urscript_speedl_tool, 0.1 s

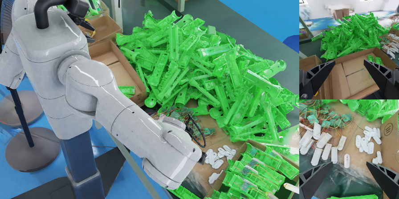R 149 1077 740, 36 89 28, 84 -17 -51, 89. L -261 901 1296, 81 58 13, 14 3 -99, 90. Camera 1141, 0 71 70, 100 0 0

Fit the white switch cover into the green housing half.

speedl(in_tool([-0.005, 0.000, 0.001, 0.00, 0.00, 0.00]), a=5) # right
rq_move(2) # right
speedl(in_tool([0.000, 0.000, 0.000, 0.00, 0.00, 0.00]), a=5) # left
rq_move(0) # left
